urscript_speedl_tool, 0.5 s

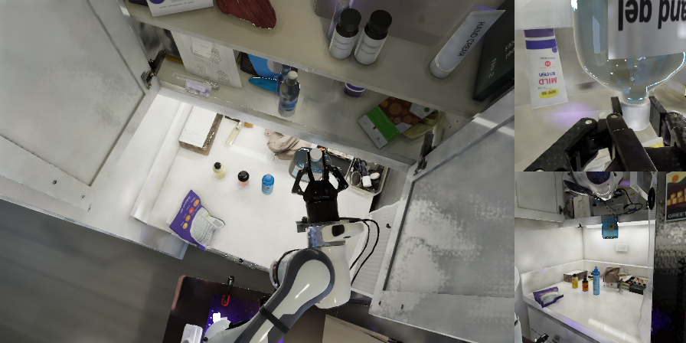R 143 829 297, -8 -7 99, -100 3 -8, 30. Camera 1433, 0 95 30, 100 0 0

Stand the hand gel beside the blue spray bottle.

speedl(in_tool([0.104, 0.003, 0.003, -0.09, 0.00, 0.01]), a=5)
rq_move(255)
